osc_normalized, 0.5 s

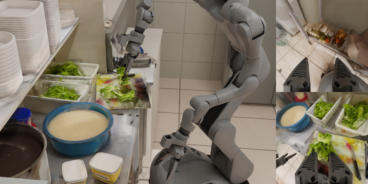R 447 -234 155, 42 11 -90, -1 -99 -12, 50. L 436 241 -191, 48 2 -88, 2 -100 -1, 119. Base. Camera 1092 1434 1101, -34 -78 -52, -92 40 0

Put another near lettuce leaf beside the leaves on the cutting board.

[-0.015, 0.012, -0.181, 0.020, -0.009, 0.003, 0.19, 0.000, 0.000, 0.000, 0.000, 0.000, 0.000, -0.98, 0.000, 0.000, 0.000]
